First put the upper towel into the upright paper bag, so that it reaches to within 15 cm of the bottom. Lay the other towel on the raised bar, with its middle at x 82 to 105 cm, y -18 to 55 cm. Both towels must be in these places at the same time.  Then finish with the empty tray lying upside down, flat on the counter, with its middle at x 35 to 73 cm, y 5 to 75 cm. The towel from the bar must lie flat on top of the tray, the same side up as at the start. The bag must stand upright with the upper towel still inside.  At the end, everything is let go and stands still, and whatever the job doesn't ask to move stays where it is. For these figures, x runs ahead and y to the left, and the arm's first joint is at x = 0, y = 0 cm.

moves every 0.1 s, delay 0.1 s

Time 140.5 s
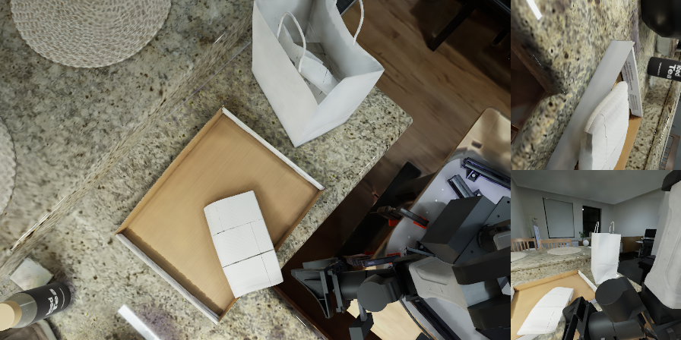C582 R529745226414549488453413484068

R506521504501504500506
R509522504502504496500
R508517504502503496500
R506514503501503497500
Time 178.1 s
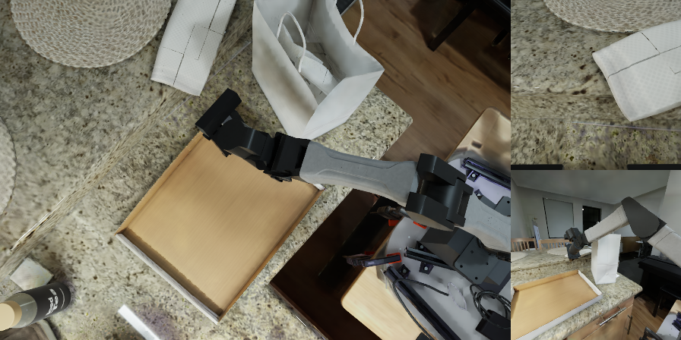C582 R479729307431549553564506577008

R480533516517503506500
R490548509511503498500
R490547509509503496492
R485530511509502500492
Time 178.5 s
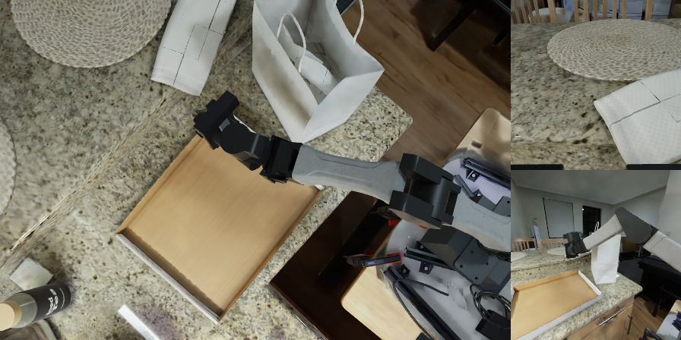C582 R472729312427531561565504576004

R481514512509502504500
R487513509507502502500
R491519508505502499500
R493525508503502497500
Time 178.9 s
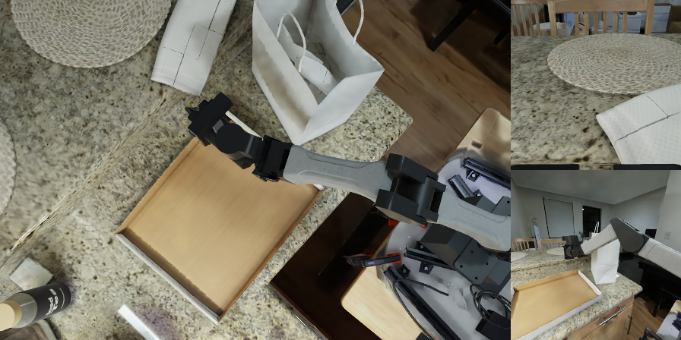C582 R466727315425521563564503576000

R494529508502502496500
R496532508501502495500
R497532509501502496500
R498531511501502496500
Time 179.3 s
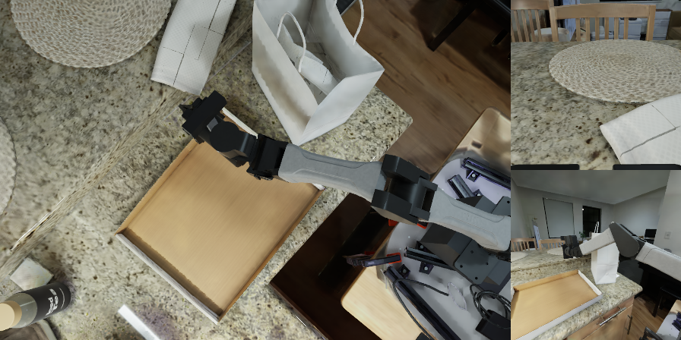C582 R463727316425520563564503576000

R499531511501502496500
R500530509501501495500
R501530506501501495500
R501530503501501495500
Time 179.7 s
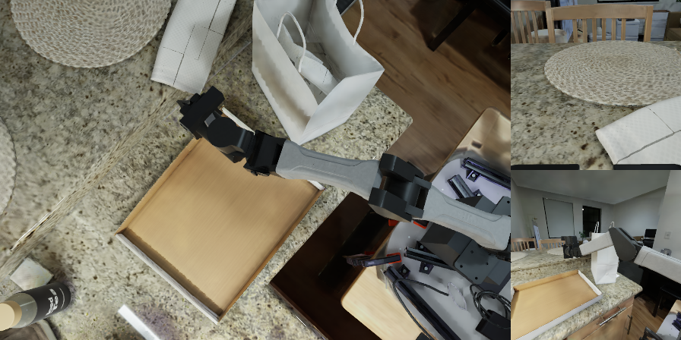C582 R463728319425520564565503576000

R501529502501501496500
R502530501501501495500
R502531501501500495500
R502529501500500495500
